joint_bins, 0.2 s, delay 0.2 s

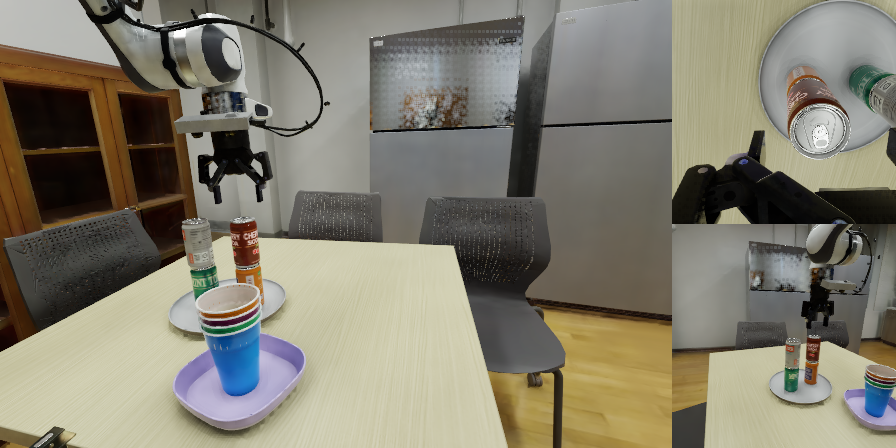R joints -4 18 10 -108 -6 125 -3, 622 49 255, 0 -2 -100, -16 99 -2, 86. Camera 1 -317 384, 94 23 -26, 23 -97 -4

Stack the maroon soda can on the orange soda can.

128 129 128 130 128 126 129 255
